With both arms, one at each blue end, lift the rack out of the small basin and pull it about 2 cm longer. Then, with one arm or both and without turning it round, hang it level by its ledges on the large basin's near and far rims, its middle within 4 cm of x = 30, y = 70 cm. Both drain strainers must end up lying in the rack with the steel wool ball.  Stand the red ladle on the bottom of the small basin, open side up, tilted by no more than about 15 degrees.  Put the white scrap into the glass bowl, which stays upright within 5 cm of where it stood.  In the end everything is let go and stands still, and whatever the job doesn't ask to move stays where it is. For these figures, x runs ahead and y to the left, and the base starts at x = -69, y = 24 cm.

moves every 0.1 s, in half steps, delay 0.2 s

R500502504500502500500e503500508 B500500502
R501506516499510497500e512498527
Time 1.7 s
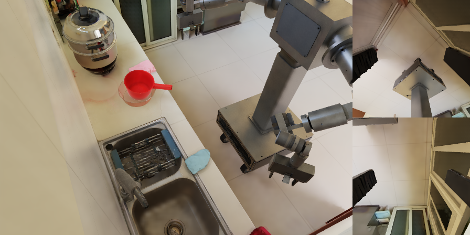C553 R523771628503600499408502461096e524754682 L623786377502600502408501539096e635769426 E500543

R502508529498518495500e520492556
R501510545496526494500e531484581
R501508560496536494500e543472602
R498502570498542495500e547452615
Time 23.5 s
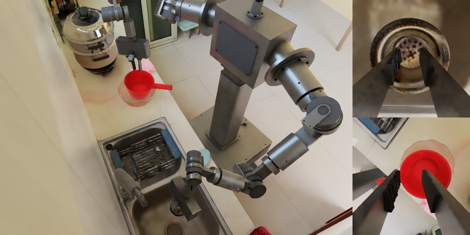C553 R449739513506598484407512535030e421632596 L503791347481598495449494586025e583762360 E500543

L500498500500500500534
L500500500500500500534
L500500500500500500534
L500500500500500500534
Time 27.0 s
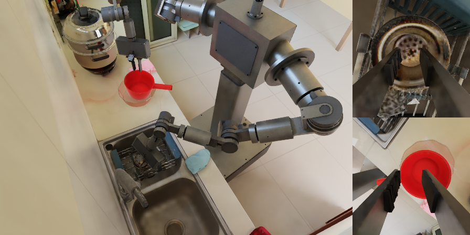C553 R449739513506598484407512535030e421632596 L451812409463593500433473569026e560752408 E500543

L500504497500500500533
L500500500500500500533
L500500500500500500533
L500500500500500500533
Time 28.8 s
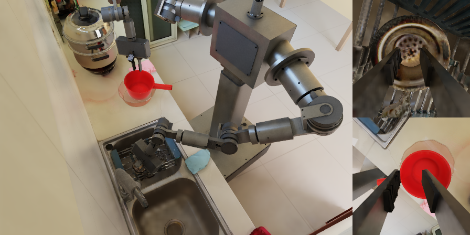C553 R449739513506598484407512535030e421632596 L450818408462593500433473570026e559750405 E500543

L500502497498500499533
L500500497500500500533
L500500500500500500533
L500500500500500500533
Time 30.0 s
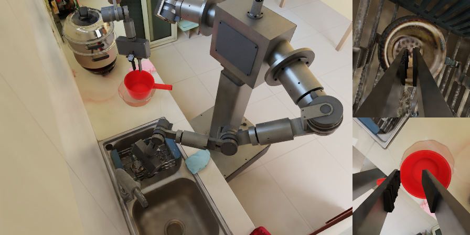C553 R449739513506598484407512535030e421632596 L450818408462593500433473570006e559750403 E500543

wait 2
L503488502e502504497
L512460504e506510489
L525432503e510516483
L533418499e513518480
L535426496e512514481
L525452496e507510488
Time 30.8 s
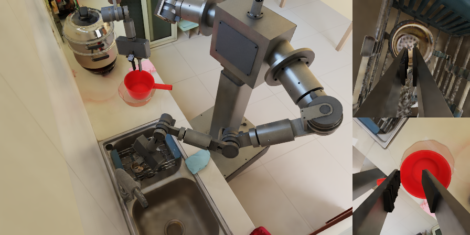C553 R449739513506598484407512535030e421632596 L455804409463593499434474570006e561752401 E500543

L508484496e501502496
L501498498
hold
hold
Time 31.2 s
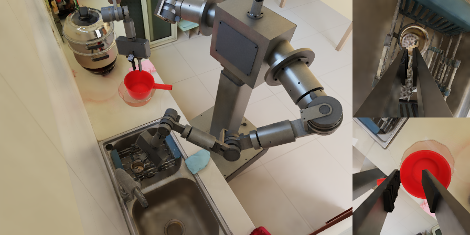C553 R449739513506598484407512535030e421632596 L458798408462593500434473570006e562755399 E500543

hold
L508504503498502499500e505506504
L529512511490512500500e519526514
L554518521480522500500e540552527
L579520524477524498500e554564538
L594516525474526498500e568568543
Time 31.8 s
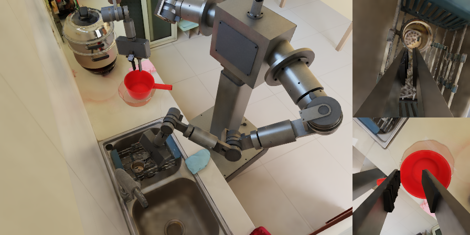C553 R449739513506598484407512535030e421632596 L465800410462592495440480578006e568760402 E500543

L600512520477522498500e572566544
L596506512481516498500e570556540
L580502507487512498500e558542533
L549502504492506497500e535524521
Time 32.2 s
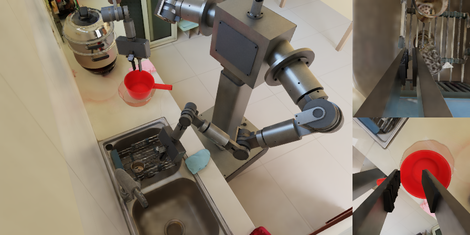C553 R449739513506598484407512535030e421632596 L486801413462591484454496589006e580772410 E500543

L518502503e514510508
hold
hold
hold
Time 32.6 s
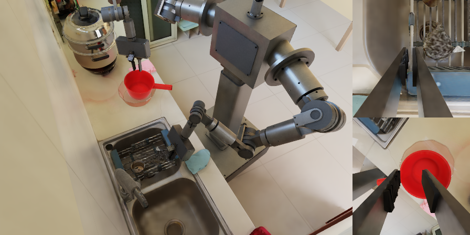C553 R449739513506598484407512535030e420633595 L492802413462591482456500590006e586777413 E500543

hold
R495504494499502502500e499502494
R479510472499506504500e497506473
R461520441501512508500e496514445
R449532417499516512500e496524418
R442544397496520515500e498534399
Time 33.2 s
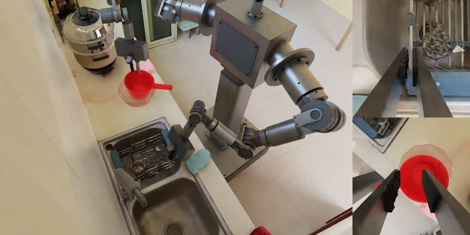C553 R443741506501599483409508540029e420635588 L492802414462591482456500590006e586777414 E500543

R439556380497524518500e501548381
R446568368495526516500e506566368
R454580361494526515500e513580365
R464592364492528514500e523594365
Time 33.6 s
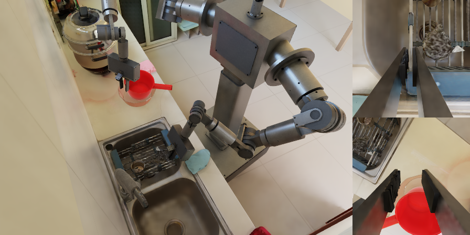C553 R429752480485597481418498557029e421645564 L492802414462591482456500590005e586777414 E500543

R478600369490530513500e532606372
R494606381490528513500e541616384
R507610396490528510500e549618397
R516610415488528506500e553614415
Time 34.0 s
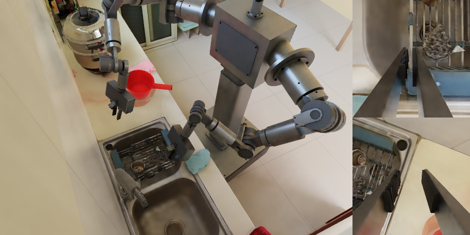C553 R422773450469593479434495575029e427667538 L492802413462591482456500590005e586777414 E500543

R522604434489526504500e556606432
R527592453492522504500e555594446
R527576467495518504500e550578460
R522558481496514502500e538556473
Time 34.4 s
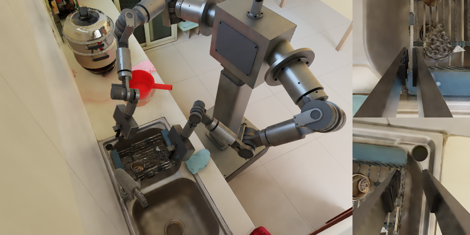C553 R425795434460589478451499587029e438688522 L492802413462591482456500590005e586777414 E500543

R516536492497508500500e522532487
R507512498e508512496
hold
hold
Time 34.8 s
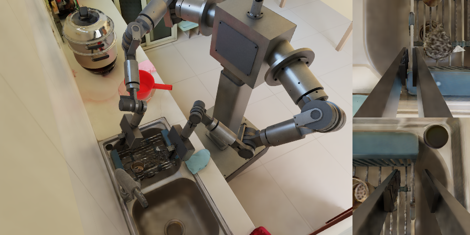C553 R428803432457588479456500590029e444698517 L492802413462591482456500590005e586777414 E500543

hold
hold
R497510500 L497510500502502501520
R493520500 L496518499502502501520
R493524500 L497522498
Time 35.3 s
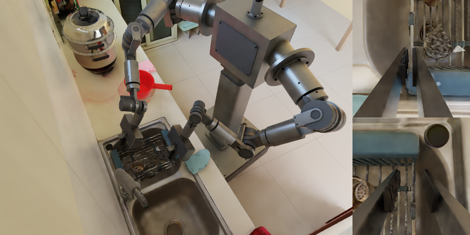C553 R427803432458588479457500590029e444699517 L492802413462591483457499590022e586777413 E500543

R493524500501500498500 L494524498e503504470
R496516499 L497514498e498502466
R498514499 L499512494
R497518498 L497516498
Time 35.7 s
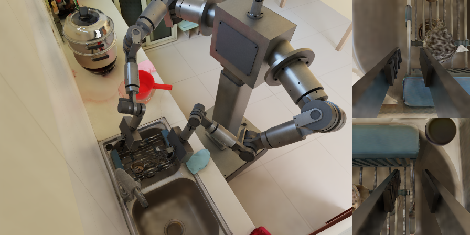C553 R426808431458588480457500590029e445702517 L491807413462591483457499590025e587778410 E500543

R496520499 L498518499
R497518498 L498516499e503502480
R498510499 L498508499e498500476
R500508500 L498506496
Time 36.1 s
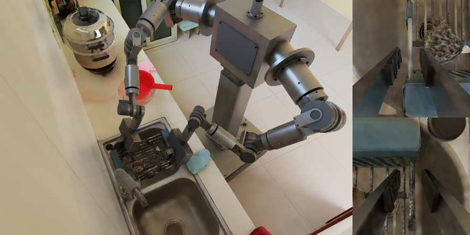C553 R425812431458588480457500590029e446705516 L491810413462591483457499590025e588778408 E500543

R498512499 L498512499
R497512498 L498512499
R498512499 L498510499
R498510499 L498510499e500500483
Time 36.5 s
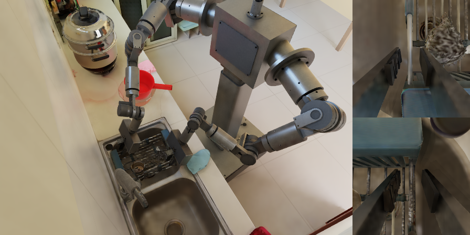C553 R424814431458588480457500590029e446707516 L490812413462591483457499590025e588778405 E500543

R498510499 L498510499e500500480
R498508499 L498506496
R500504500
R500506500 L500504500
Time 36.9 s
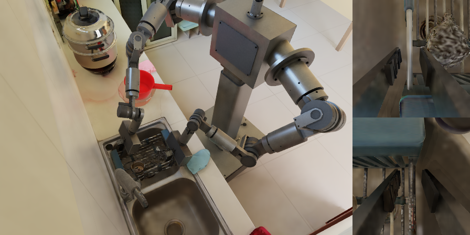C553 R424816431458588480457500590029e447709516 L490814412462591483457499590025e588778403 E500543

R498506499 L500506500
R501506498 L500506500
R501506498e500514503 L498506499
R498506499e499514504 L498506499e499500484
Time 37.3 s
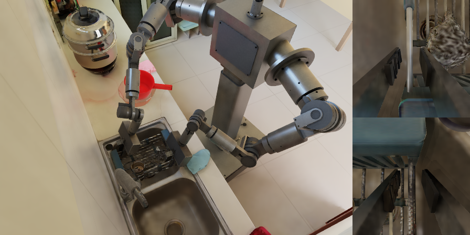C553 R423817430458588480457500590029e448710516 L490815412462591483457499590025e588778402 E500543

R500506500 L500504500e499498484
R500504500 L500502497
R500504500 L498504499
R498506499 L500504500
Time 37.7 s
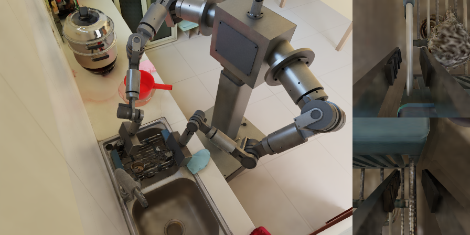C553 R423818430458589480457500590029e448712516 L490816412462591483457499590025e588778401 E500543

R498506499 L500504500
R500504500 L498506499
R500504500 L500506500
R500506500 L500504500
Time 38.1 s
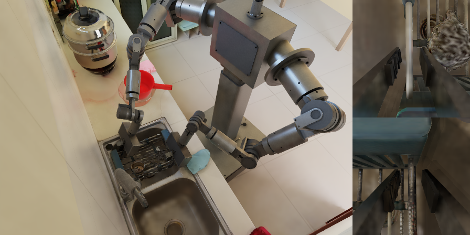C553 R423819430458589480457500590029e448712516 L489816412462591483457499590025e588778401 E500543

R501504498 L498504499
hold
hold
hold
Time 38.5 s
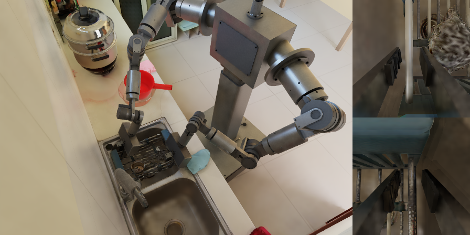C553 R423819430458588480457500590029e449713516 L489817412462591483457499590025e588778401 E500543

hold
R500502500500500500494 L500500500499500502494
R500502500500500500494 L500500500499500502494
R500500500500500500488 L502502501500500500488
R500500500500500500488 L500500500500500500489
R500500500500500500491 L500500500500500500493
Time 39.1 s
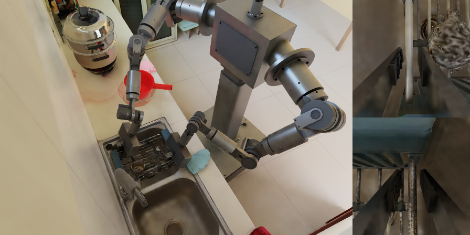C553 R423820430458589480457500590017e449713516 L489817412461591482457499590012e588779401 E500543

R498500499500500500492 L500500500500500500494
R498500499500500500495 L500500500500500500495
R500500500500500500495 L500500500500500500495
R500500500500500500495 L500500500500500500495
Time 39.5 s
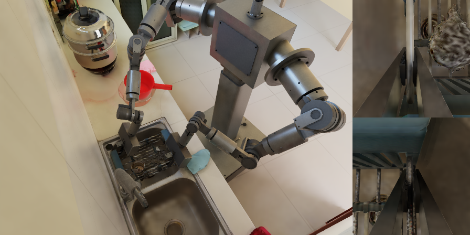C553 R423819430458588480457500590006e449713516 L489817412462591482456499590005e588779401 E500543

L500500500500502500504
R500500500500502500504
hold
hold
hold
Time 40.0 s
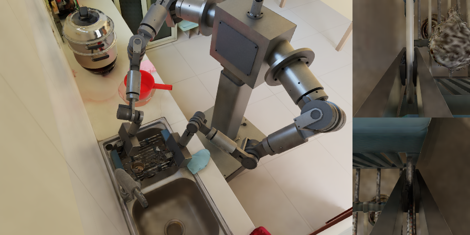C553 R423819430458588480457500590006e449713516 L489817412461591482457499590005e588779401 E500543

R500490500 L500490500
R500480500 L500480500
R498476499 L499476502
R498476499 L499476502
R500476500 L499476502
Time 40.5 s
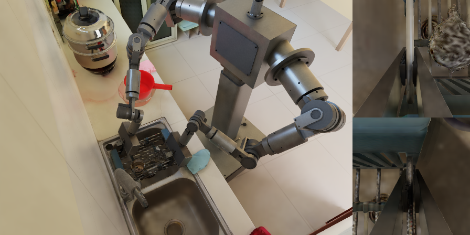C553 R423816430458589480457500590006e448710516 L490814412462591482457499590005e587778401 E500543

R500476500 L500474500
R498476499 L500474500
R497474500 L497476500
R497474500 L497476500e486490489
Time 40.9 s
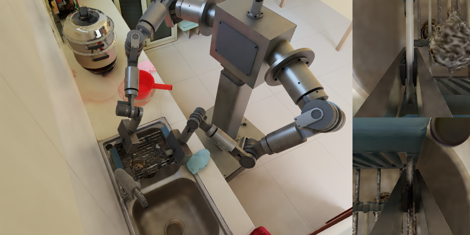C553 R423811430458589480457500590006e446707516 L490808412462591482457499590005e585776401 E500543

R498476499 L500474500e485490486
R498476499 L498474499
R498476499 L497476500
R500476500 L499476502
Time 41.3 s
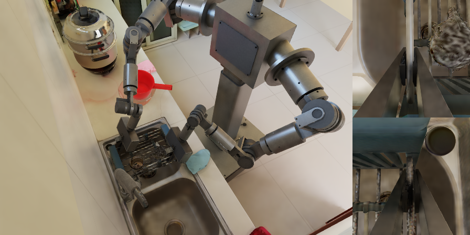C553 R423805430458589480457500590006e444703517 L490803412462591482457499590005e583774400 E500543

R500476500 L500476500
R498476499 L500476500
R497476500 L499474502
R499476502 L499474502e486488489
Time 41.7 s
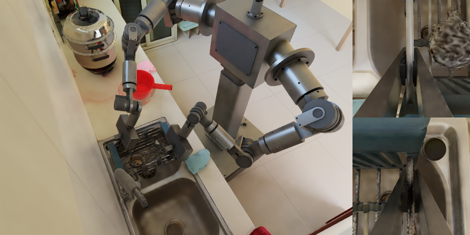C553 R423800430458589480457500590006e443699518 L490798412462591482457499590005e580773399 E500543

R500476503 L500476503e485488486
R502476504 L505476504
R502478504 L506478505
R504480505 L508480509
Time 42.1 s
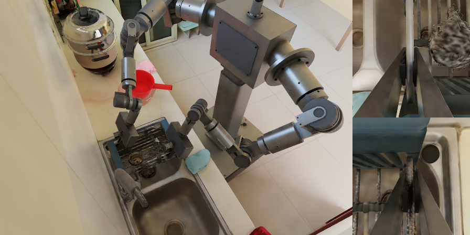C553 R424795431458589480457500590006e442695518 L490792413462591482457499590006e578771399 E500543

R505480506 L510480510
R506482509 L512482511
R507484510 L512484514
R506486509 L514486515e495494494
